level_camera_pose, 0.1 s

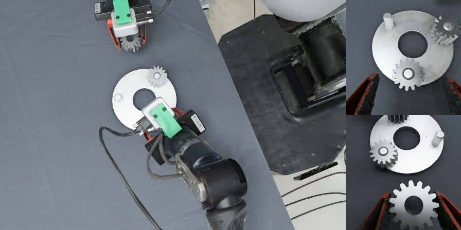R -87 754 287, 12 77 -62, -98 0 -19, 42. L -23 760 114, -41 76 51, 78 0 62, 62. Camera 823, 0 99 17, 100 0 0
R478688322512577438402500481042 L494690279459576551578500562062

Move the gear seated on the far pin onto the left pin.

R478688322512577438402500481025 L494690278460576550578500563063
